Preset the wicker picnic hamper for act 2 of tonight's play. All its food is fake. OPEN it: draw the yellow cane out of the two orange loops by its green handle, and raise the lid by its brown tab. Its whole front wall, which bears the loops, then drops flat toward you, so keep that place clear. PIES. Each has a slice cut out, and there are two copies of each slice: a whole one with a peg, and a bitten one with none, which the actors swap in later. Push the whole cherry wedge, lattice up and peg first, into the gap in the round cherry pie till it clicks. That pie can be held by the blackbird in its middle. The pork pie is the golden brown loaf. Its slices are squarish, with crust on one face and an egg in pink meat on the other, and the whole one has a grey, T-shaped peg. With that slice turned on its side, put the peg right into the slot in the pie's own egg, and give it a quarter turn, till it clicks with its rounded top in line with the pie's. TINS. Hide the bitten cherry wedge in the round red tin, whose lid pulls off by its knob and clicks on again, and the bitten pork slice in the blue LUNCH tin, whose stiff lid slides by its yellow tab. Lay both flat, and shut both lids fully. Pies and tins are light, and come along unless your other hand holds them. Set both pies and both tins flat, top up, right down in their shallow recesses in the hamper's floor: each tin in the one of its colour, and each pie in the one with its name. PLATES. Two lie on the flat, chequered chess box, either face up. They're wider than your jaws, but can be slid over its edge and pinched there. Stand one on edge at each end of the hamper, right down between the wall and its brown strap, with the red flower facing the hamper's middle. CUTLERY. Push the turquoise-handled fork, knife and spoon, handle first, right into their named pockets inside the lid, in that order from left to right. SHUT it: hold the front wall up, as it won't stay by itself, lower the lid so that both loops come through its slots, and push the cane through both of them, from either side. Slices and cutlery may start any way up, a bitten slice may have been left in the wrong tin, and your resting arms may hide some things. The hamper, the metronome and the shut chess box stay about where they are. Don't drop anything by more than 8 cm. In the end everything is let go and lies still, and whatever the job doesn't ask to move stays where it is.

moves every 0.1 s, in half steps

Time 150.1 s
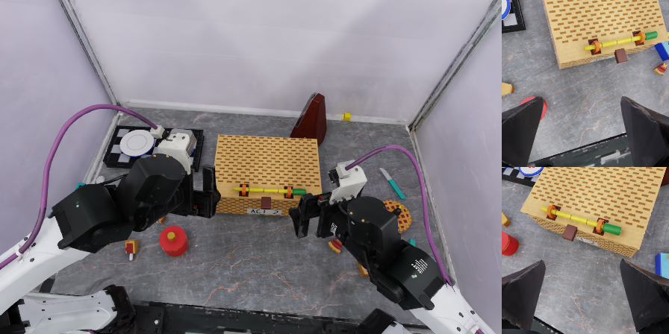C557 R537655334461541582592517535088 L477645335537558573593481469087

R498506506498488495460
R494512510496476490460
R492518514494462482467
R487520516494452478494
R483514515494446478500
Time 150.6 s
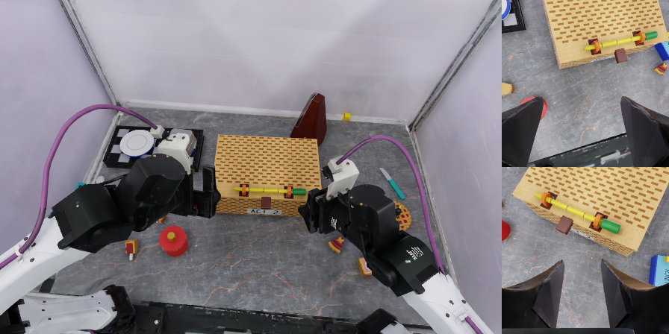C557 R537660337455549574588512546044 L477645335537558573593481469087

R483502515498446480500
R487498516500448480500
R489498515500448480500
R491498516500450480500
R493504517498450480500
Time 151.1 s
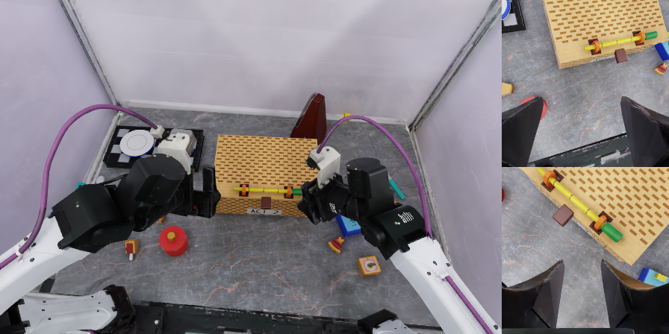C557 R537665342445560558574504567044 L477645335537558573593481469087

R494506515495450481500
R496506514495450481500
R496506514495452481500
R498508510495452481500
R500510511493452480500
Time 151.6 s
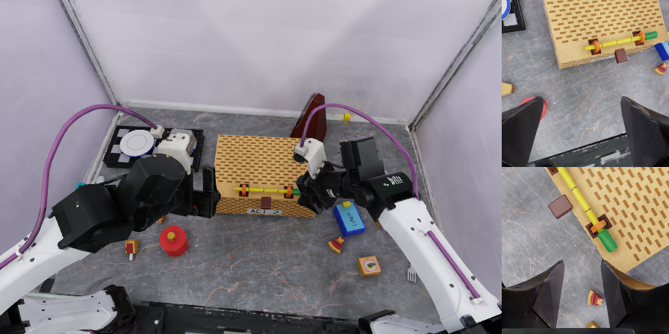C557 R537668347441569541557500582044 L477645335537558573593481469087

R502510510493452480500
R502510510491452481500
R501512507491452481500
R502512505491452481500
R503512503489452480500
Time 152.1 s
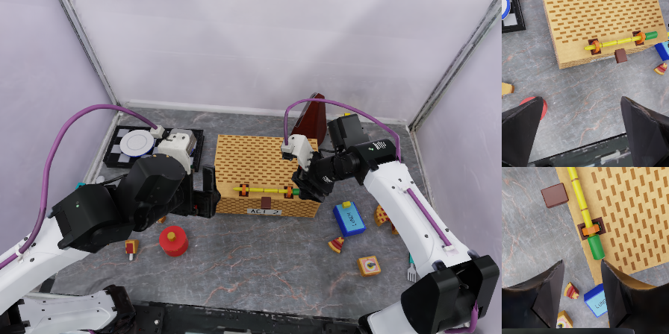C557 R537672353444580521532497595044 L477645335537558573593481469087

R500512504488454482500
R499510508490454483500
R497512507491460485500
R500512504492466488500
R501508498493474491500
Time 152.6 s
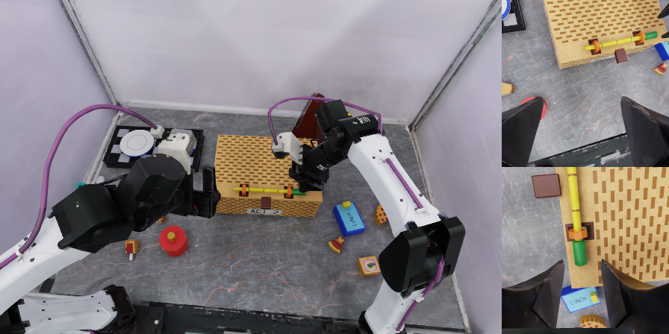C557 R536676359448585507510498599044 L477645335537558573593481469087

R501508492495482491500
R499508487494488493500
R499510487495492496500
R496508488494492498500
R495514487494494498500
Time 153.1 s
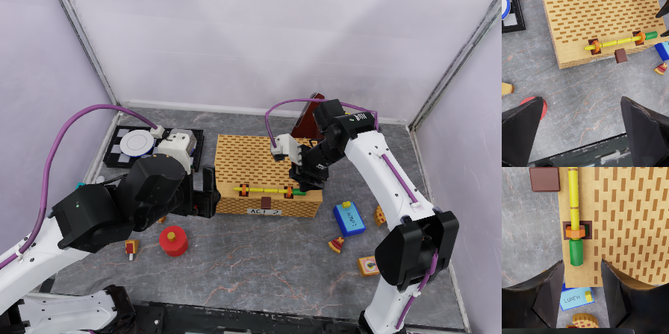C557 R537677360450587504505498600044 L477645335537558573593481469087

R495518487494494498500
R495518485494496498500
R495516485493496497500
R493510486494496498500
R492506488
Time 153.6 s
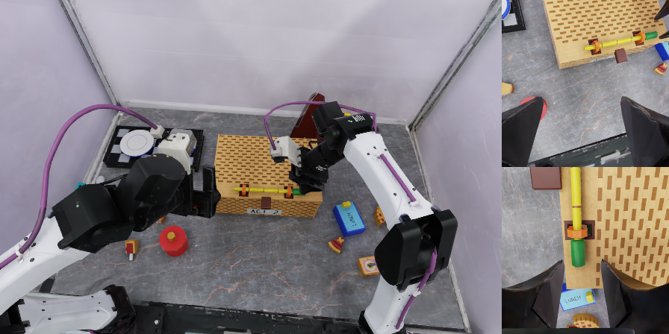C557 R537679359451587503504499600044 L477645335537558573593481469087

R494506489
R494506489
R496506490
R498506490
R501504492
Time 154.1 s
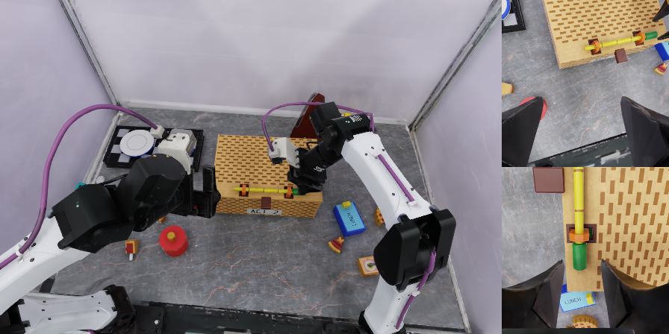C557 R536679359451587502503499600044 L477645335537558573593481469087

R500504494
R500502494
R502502494
R502502496
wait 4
R500506500
R499510502
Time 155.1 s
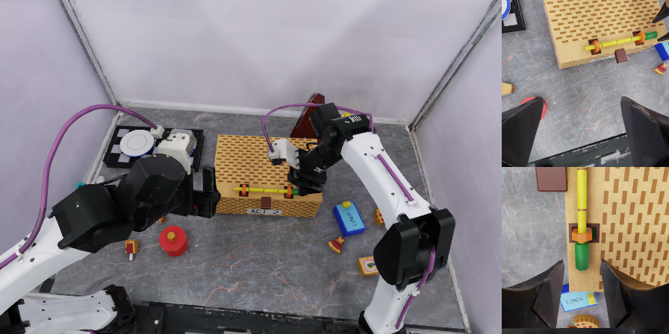C557 R536680358452587501503501600044 L477645335537558573593481469087

R499516502
R498518506
R497514507
R495510511507502503500
R494506515509502504500
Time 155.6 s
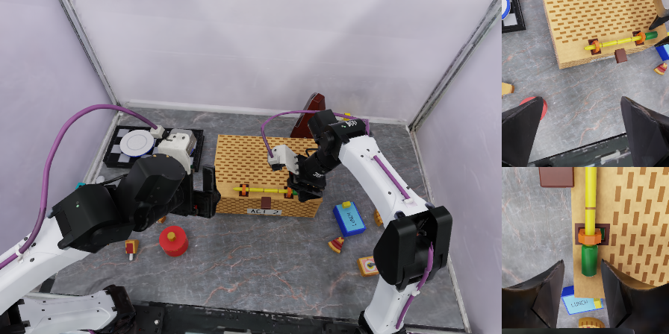C557 R537684356453588497503505600044 L477645335537558573593481469087

R495508513509502504500
R494498515509502504500
R494496515509502504500
R494496515509500504500
R494496515509500504500
R494496515509500504500
R494496515509502504500
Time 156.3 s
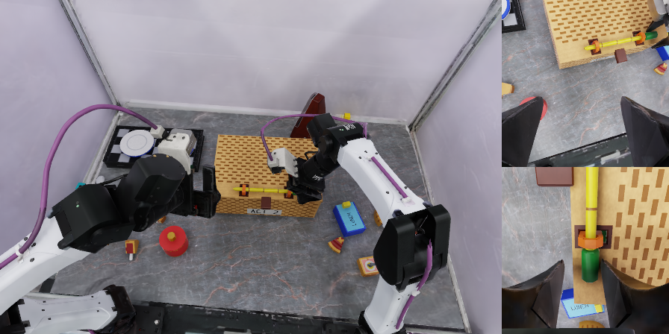C557 R537687356453588496503505600044 L477645335537558573593481469087

R494496515509502504500
R494496515509502504500
R495496513507500503500
R497496507
R497494503
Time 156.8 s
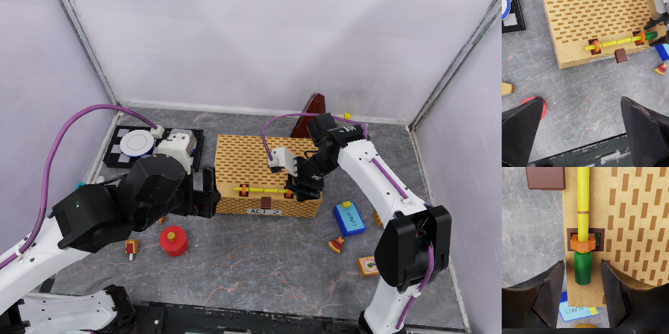C557 R536688358451587500503501600044 L477645335537558573593481469087

R498494499
R500494496
R500494494
R500496494
R500494494
R500496496
R500494496
R501494498
R501494498
R501494498500502500460
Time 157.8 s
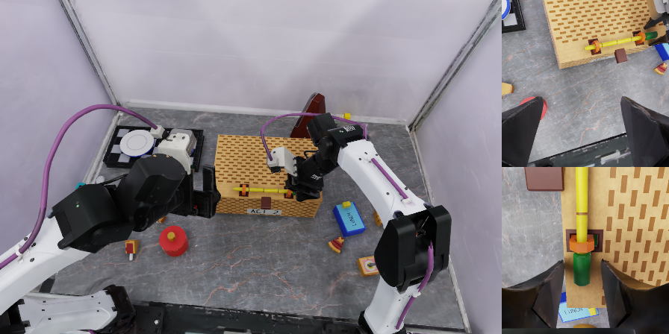C557 R536688358451587500503501600037 L477645335537558573593481469087

R500494500500502500460
R500494500500502500469
R500494500500502500483
R500496500500502500483
R500496500500500500483
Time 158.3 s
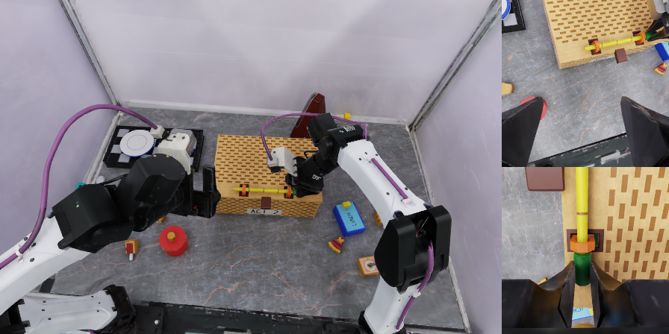C557 R536688358451587500503501600018 L477645335537558573593481469087

R499496502
R499496502
R499496502
R498498504
hold
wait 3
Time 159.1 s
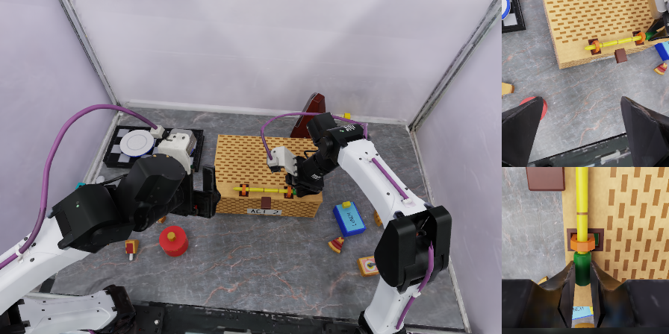C557 R536687358452588500503501600018 L477645335537558573593481469087

R508498501 L500500500500500500463
R517498501 L500500500500500500463
R538498498 L500494504503496499473
R556498495 L500490511506494496500
R577498491500498500490 L522508514515486495500
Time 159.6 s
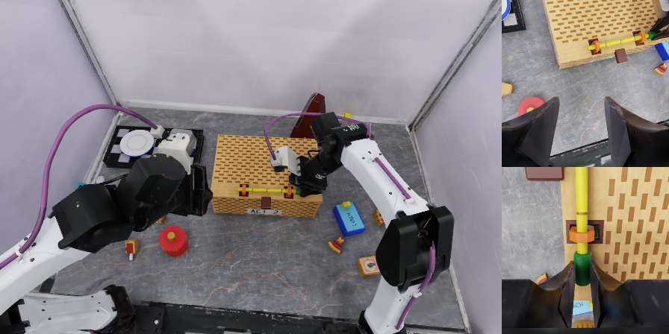C557 R539687358452588500503502600018 L477645335536557574593481469051

R589498489 L547524517524478495500
R576500488 L550524516522480494500
R574500488 L554524520525476491500
R563504485 L553520524526474489500
R564508486 L561530519531472489500
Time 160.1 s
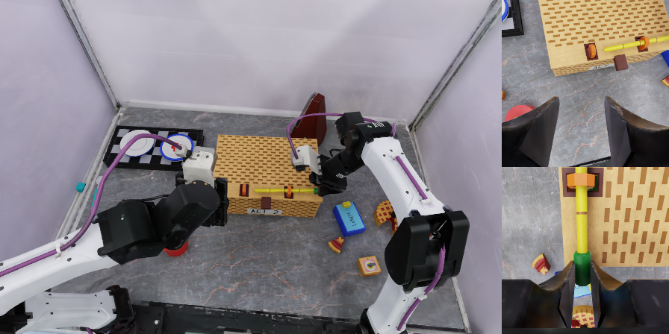C557 R552686358452588501503501600018 L486655335530551581595487473051

R553510487 L550518514524478490500
R552512485 L547520517524478490500
R550514484497496503490 L545518517524476488500
R559514483497496503490 L556534510525478491500
R550514484 L545530506519482495500
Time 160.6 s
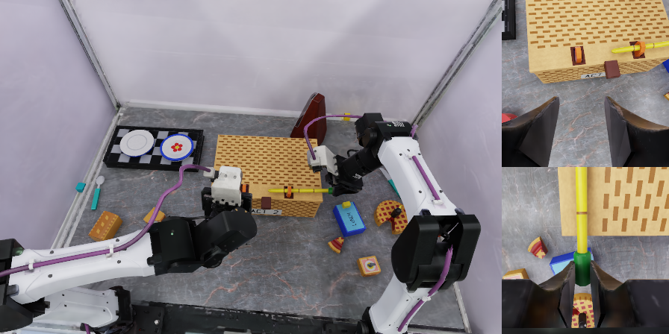C557 R561685357452588502503500600018 L497665335523543587597491479051

R550514484 L544532508521480496500
R549514486 L544528509524478495500
R556514486496498500490 L552536506526478495500
R561514489 L553550503524480499500
R557514489496500500490 L547544502522482498500
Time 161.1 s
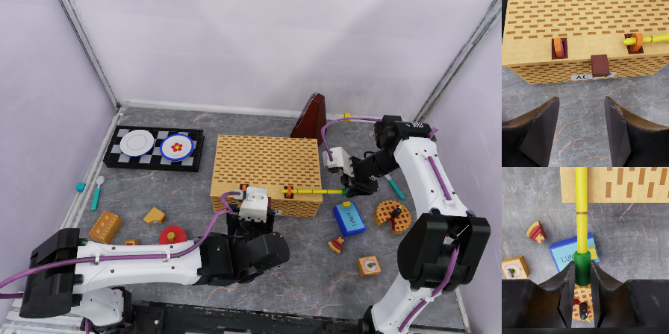C557 R570685356451587503503499600018 L507677335515536592599498485051

R547514491 L537526505520484498500
R542518492494500500490 L534514506519486495500
R537520494494500500490 L532502507518488492500
R535522495493500501490 L534492507517488490500
R528524494491498501490 L527482507514490488500
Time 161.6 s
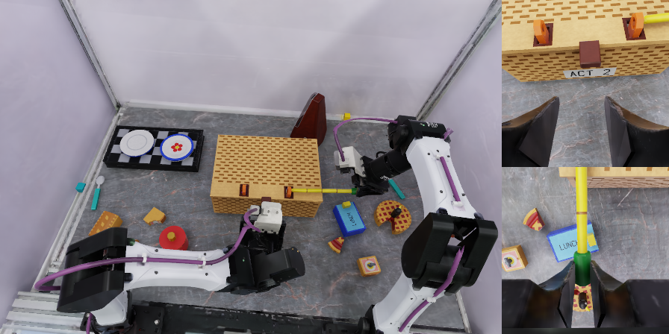C557 R576684356452587504504497600018 L512687335509532594599504489051

R525524493491498501490 L522476514514490488500
R523524492491498501490 L515476517511492489500
R524524490491500501490 L513478521512492492500
R523524492491500501490 L511480522511492494500
R520524493491500501490 L507482525510492496500
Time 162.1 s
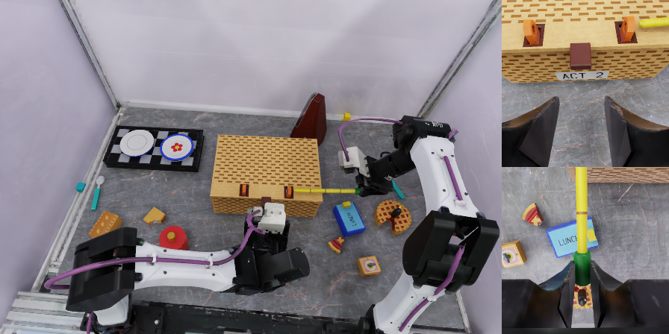C557 R578684356451587504503497600018 L515687335510530595599500490051

R516524494491500501490 L503482529510492498500
R514524493491500501490 L500480530510492498500
R514524493491500501490 L498482525507494499500
R514524493491500501490 L498484516506494500500
R512522492491500501490 L497486512506494500500
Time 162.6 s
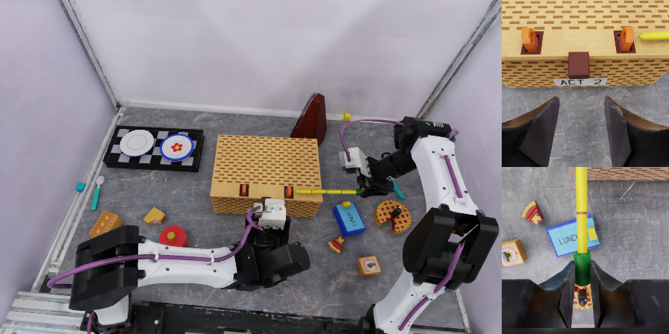C557 R579685356451587502503499600018 L516686338509529595600499491051

R508516492494500500490 L495488511506494502500
R503508493 L495488511506494502500
R500504494 L498488510506496500500
R500504494 L499486508504496500500
R500504494 L502486505
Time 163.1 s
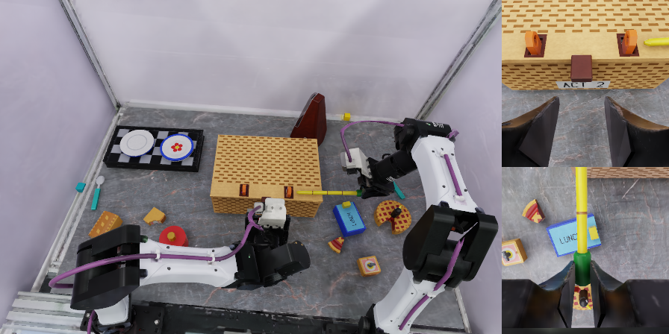C557 R580686356451587501503500600018 L515686339507527596600500492051

R500504494 L501490503
R500504494 L499496502
R500504494
R500504496
R502502496
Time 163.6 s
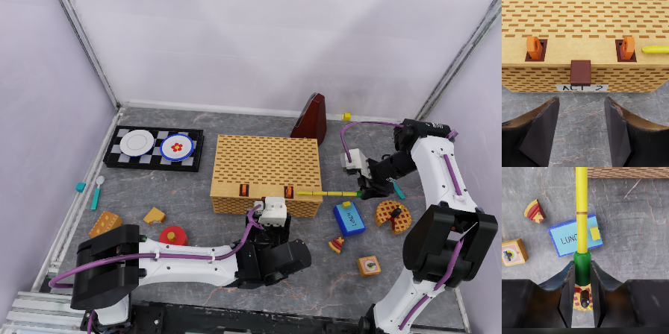C557 R580687356451587501503501600018 L515685340507526596600499493051

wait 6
R507490499
R513482499
R522470483
R530458475
R517466455506498502490
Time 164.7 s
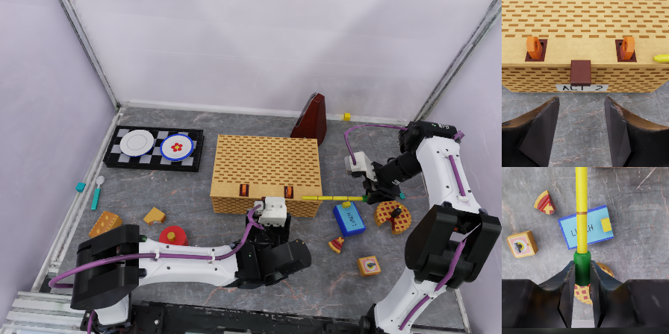C557 R584686351452588496504506600018 L515685340507526596600499493051

R500474437509496504490
R483482430511494505490
R473496430513492505490
R470512442517492505490
R470522453517492505490
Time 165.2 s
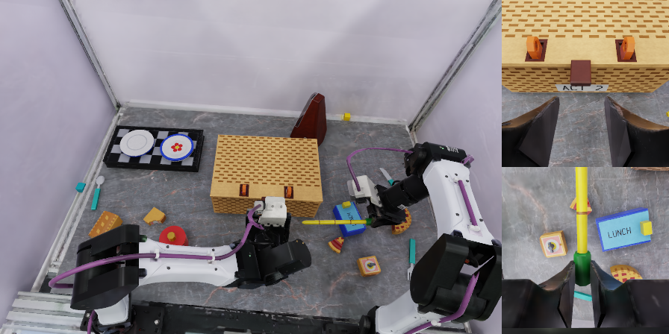C557 R581687333452588493500508600018 L515685340507526596600499493051

R466526462520492504490
R463526469520492504490
R456532465517492505490
R463520485517492505490
R461520484517492507490
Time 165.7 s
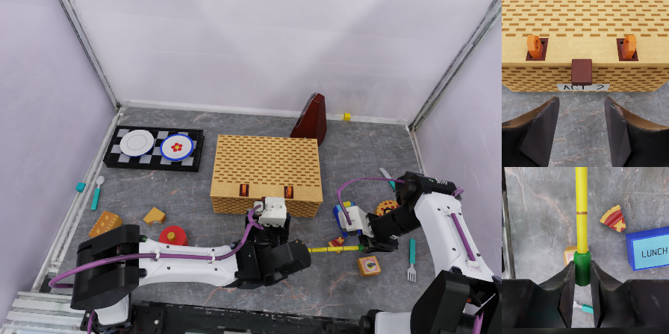C557 R576694320453588492495506600018 L515685339507526596600500493051

R459524483517494507490
R450534464514492508490
R455520479514494508490
R455520483513496510490
R451524482511498509490
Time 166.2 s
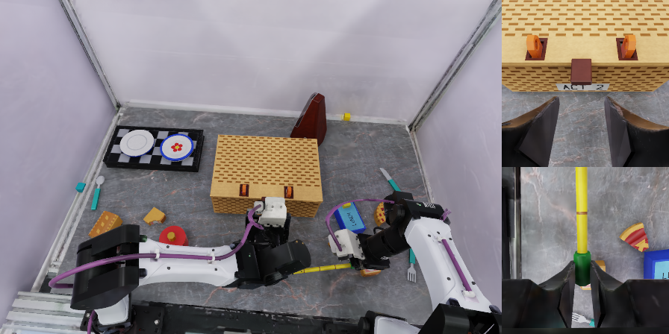C557 R570701310454588491489505599018 L515685339507526596600500493051

R444534468509498510490
R438536472510498513490
R439532485510498513490
R442528498509500515490
R445522518507500514490
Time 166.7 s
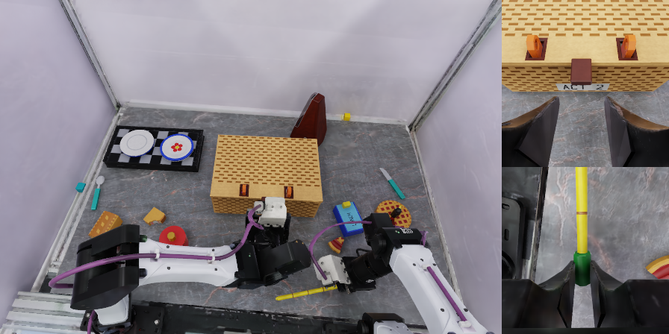C557 R563710300455589487482505598018 L515685339507526596600500493051

R449516533506502516490
R453512541506502516490
R459512535506504516490
R464512530505504515490
R467510527506504516490
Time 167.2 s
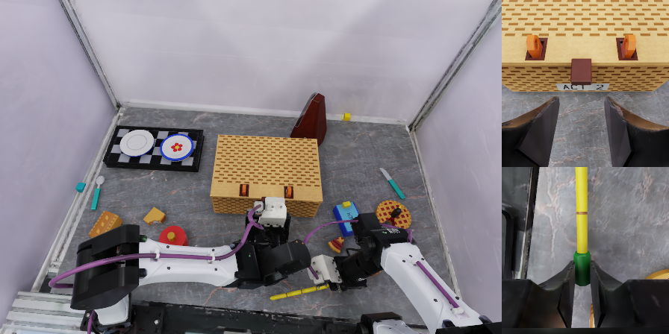C557 R560714303456589486480505598018 L515685339507526596600500493051

R470506526505504515490
R471508523505504515490
R472508521505504515490
R471508518505502515490
R472504516505502515490
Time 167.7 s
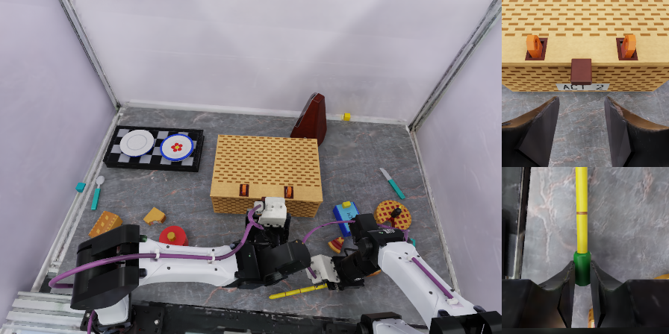C557 R560717303455588486481505598018 L515685339507526596600500493051

R471498518505502515490
R473494519505502515490
R473492517505502515490
R472492516505502515490
R472492516505502515490
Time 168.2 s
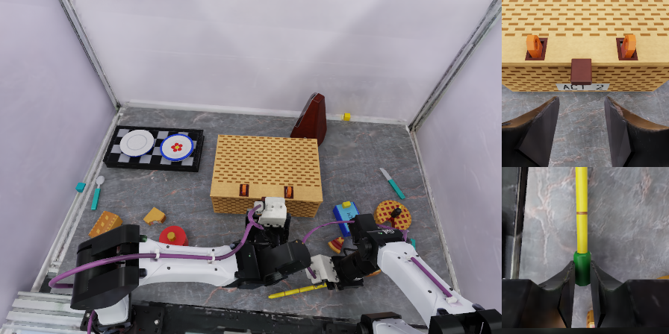C557 R559717304455588487480504598018 L515685339507526596600500493051

R475492513504502512490
R483494510502502510490
R488494508501502507490
R493496506
R498498504
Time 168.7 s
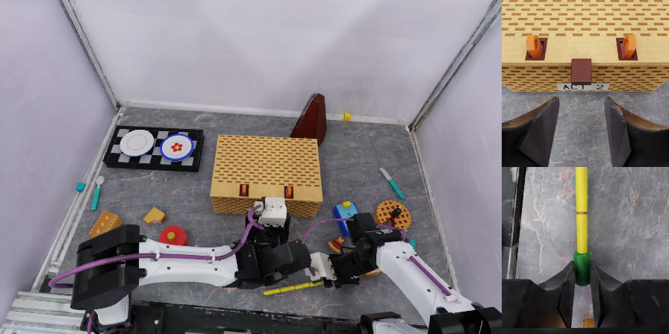C557 R556717305450586488481502598018 L515685339507526596600500493051

R500498504
R503498503
R503498503
R503498503
R503498503
R503498503
R503498503
R503498503
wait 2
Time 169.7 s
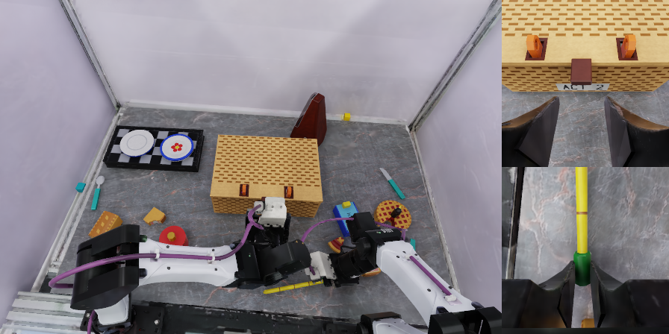C557 R556716306449585489481502598018 L515685339507526596600500493051

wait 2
R501508498 L501500507
R502514501 L503500514
R500524500 L503504525
R502530501 L504508532
R501528498 L507508525
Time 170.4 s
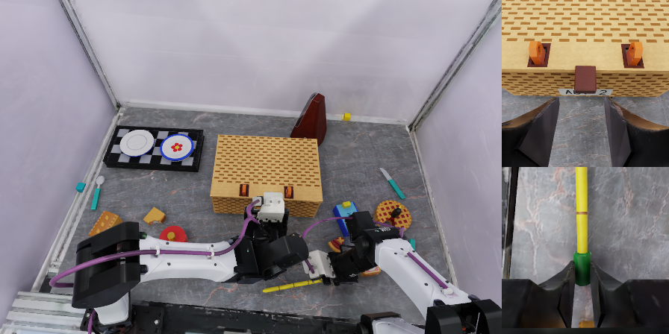C557 R556718307449585489481502598018 L514685343505526596600500495051

R503530493 L511508522
R502528490 L514508519
R503528488 L511512520
R503526488 L509516519
R505522489 L509518519
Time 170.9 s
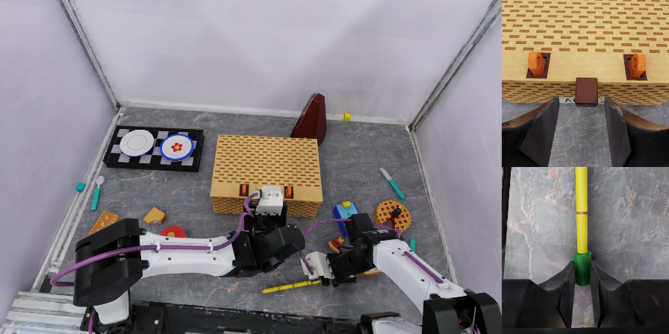C557 R555720307449585489481501598018 L514685347506526596600498494051

R505518489 L512518518
R503516488 L513518516
R504516486 L512520512
R504514486 L513522505
R504512486 L512524503500502506500
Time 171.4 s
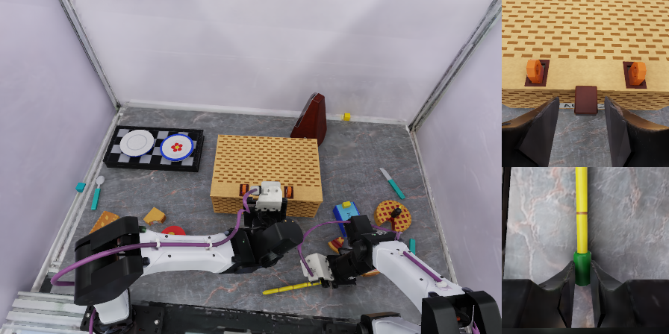C557 R556722306449585489481502598018 L514685349506526596600497494051

R502506494 L510524502500502506500
R501504498 L510524502500502506500
R501504498 L508518501
R501504498 L506508500
R503504499 L504500500
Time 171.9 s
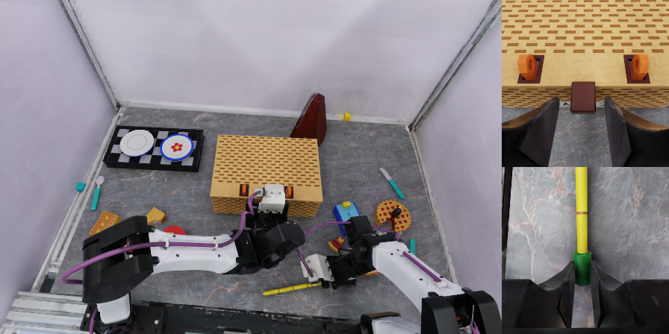C557 R556722306449585489481502598018 L515688349506526596600501493051

R503504499 L504498500
R503504499
R503504499
R503504499
R503504499
R501504498
R501504498 L503498499500500500494
R501504498 L503498499501500498494
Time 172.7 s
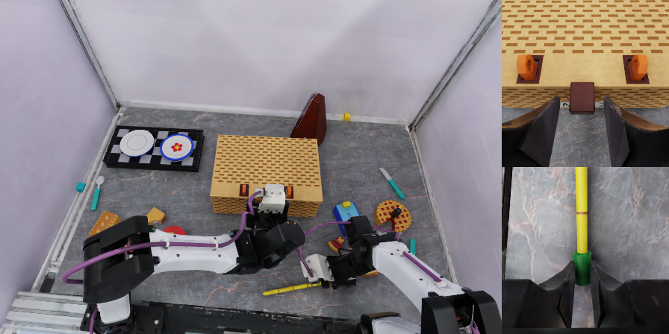C557 R556722306449585489481502598018 L515688349506526596600500493047

R503504499 L502498501501500498488
R503504499 L500496500501500498488
R503504499 L500496500501500498488
R501504498 L500498500500500500488
R501504498 L500498500500500500488
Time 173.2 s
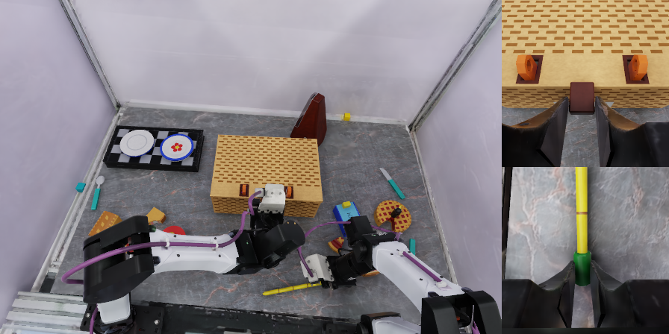C557 R556722306449585489481502598018 L515688349506526596600500493028

R501504498 L500498500500500500488
R503504499 L498498499500500500488
R503504499 L498498499500500500494
R503504499 L497498501500500500494
R501504498 L498498499500500500494
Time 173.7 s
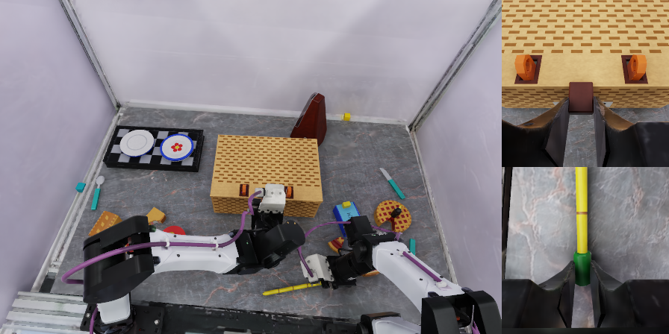C557 R556722306449585489481502598018 L516688349507526596600500493026

R501504498 L498498499500500500504
R503504499
R503504499
R503504499
R501504498
R501504498
R501504498
R503504499
R503504499
R503504499
R501504498
R501504498
R501504498499500497516 L500490500502500501490
R503504499501500498516 L501484498
R503504497499500497515 L500466500506500500490
R502504501 L499448502510500502490
R500500500500500500500 L500500500500500500490
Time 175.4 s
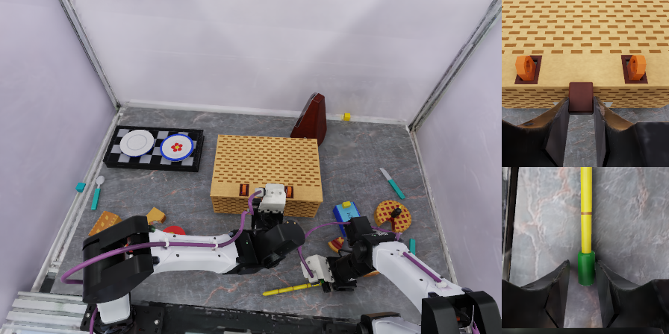C557 R556722305449585487481504598032 L516687349507526596600500493026

L500500500
L500504500
hold
R502478501 L500494500502500501490
R504456502 L500484500504498502490
R506432502 L498462504506498500490
R507414509 L499438508510498502490
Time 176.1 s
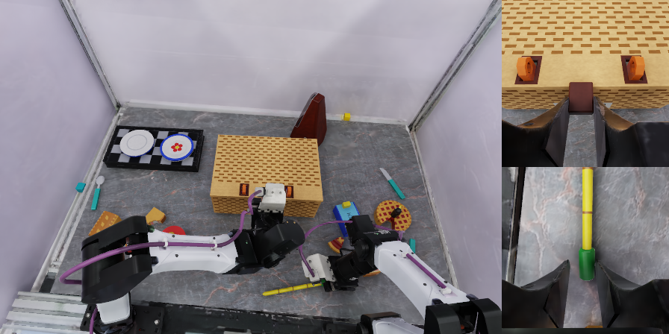C557 R556718305449585488481503598032 L516687349507526596600500493026

R507432505 L498416514514498502490
R505458493 L498392521517498501490
R504480486494500500500 L499374528522498500490
R501484492 L501366533524498499490
R501484498 L504362543525498497490
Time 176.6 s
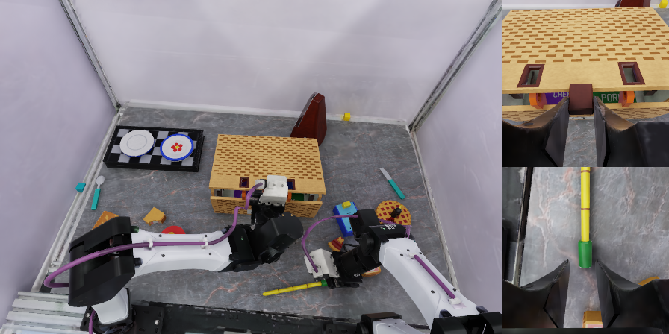C557 R556713305449585487481504598032 L516675351509519598600501491026

R502484501 L505362552525496497490
R501484503 L505374552523498497490
R500488504 L506380559523498497490
R501494503 L506388563521502496490
L507396561520502498490
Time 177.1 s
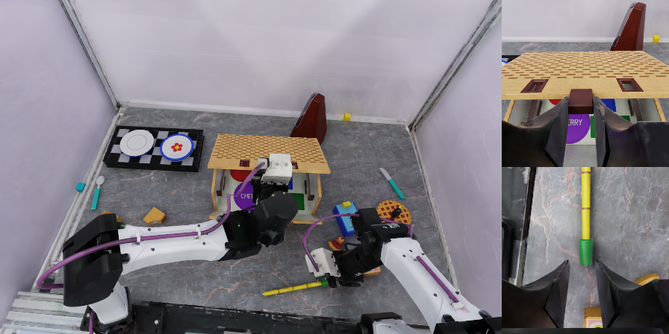C557 R557711305449585487481504598032 L516659357507509599600502493026

L508398570521502496490
L507400577522502494490
L509408573521502496490
L509416577520502498490
L509418584522502498490
